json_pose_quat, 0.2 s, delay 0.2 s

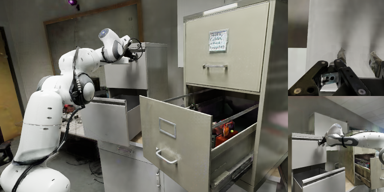R 814 178 561, 87 10 -48, -10 99 2, 48. Camera -171 -562 602, 80 54 -24, 55 -83 -6
{"arm": {"position": [0.814, 0.178, 0.561], "rotation": [0.509, -0.040, 0.859, 0.034], "gripper": 0.048}}

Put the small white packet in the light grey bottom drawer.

{"arm": {"position": [0.766, 0.164, 0.559], "rotation": [0.501, -0.054, 0.864, 0.028], "gripper": 0.000}}
